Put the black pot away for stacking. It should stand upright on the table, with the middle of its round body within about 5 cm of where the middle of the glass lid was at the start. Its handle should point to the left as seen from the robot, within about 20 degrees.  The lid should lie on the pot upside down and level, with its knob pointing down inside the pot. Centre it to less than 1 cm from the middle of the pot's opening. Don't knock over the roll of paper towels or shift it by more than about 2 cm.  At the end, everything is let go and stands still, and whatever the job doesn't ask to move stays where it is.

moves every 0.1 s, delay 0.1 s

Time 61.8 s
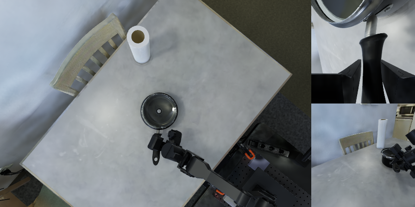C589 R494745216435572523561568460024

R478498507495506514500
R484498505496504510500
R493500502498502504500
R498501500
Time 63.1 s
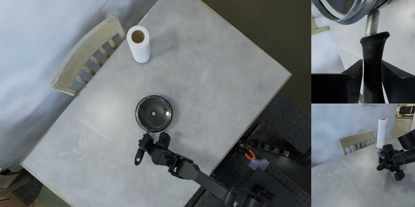C589 R479745213427562529541574447019

R468497472499509501500
R468497472500509501500
R468497472500509500500
R468497473499509500500
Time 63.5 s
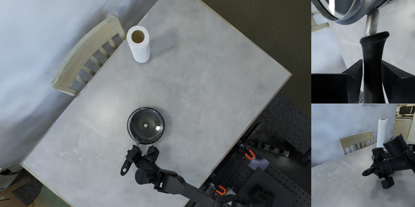C589 R466745202431561538534574442019

R471497475499508501500
R478498481500506501500
R485499486500504501500
R493500494
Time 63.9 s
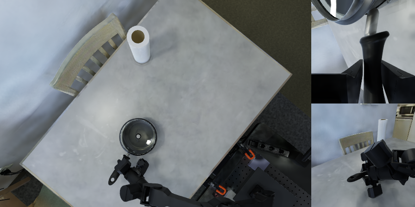C589 R456745192434561544528574439019

R498499500
hold
hold
R500500500500501500527
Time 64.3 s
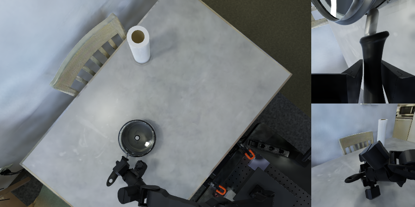C589 R454745191435561545527574439019

R500500500500500500527
R500500500500500500518
R501502501
hold
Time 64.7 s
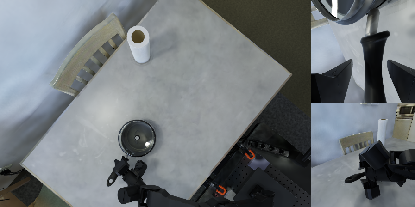C589 R454744191435561545527574439047

hold
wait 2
R505495496
R511491491500498500500
R519480486500497500500
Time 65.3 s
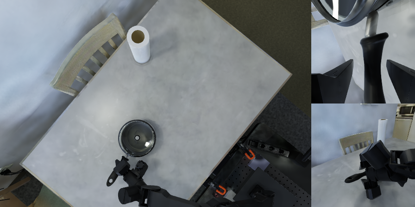C589 R456744191435561545528574439046

R523472481500496500500
R524462481500495499500
R522456482500494500500
R518459486500494500500
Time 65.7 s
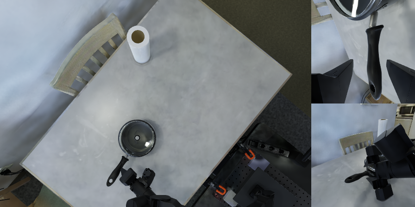C589 R464731184432561541531574440046

R515466489500496500500
R511477492
R508484494500498500500
R503493497
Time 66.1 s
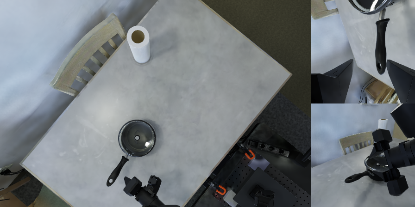C589 R470718180430561537534574442046

R501498499
hold
hold
hold
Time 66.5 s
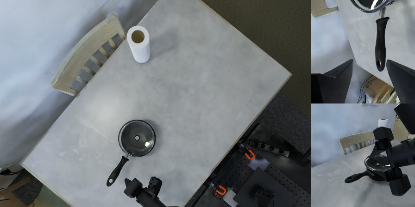C589 R470717179430561536534574442046

hold
hold
hold
hold
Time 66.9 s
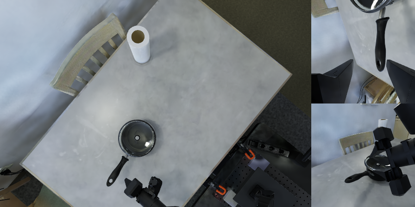C589 R470717179430561536535574442046

hold
hold
hold
hold
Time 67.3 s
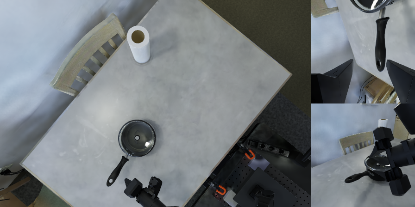C589 R470717179430561536534574442046

hold
hold
hold
hold
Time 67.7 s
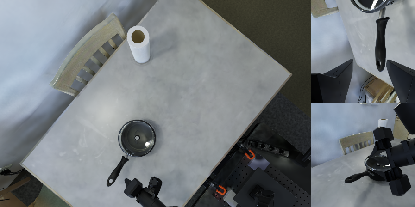C589 R470717179430561536534574442046

done
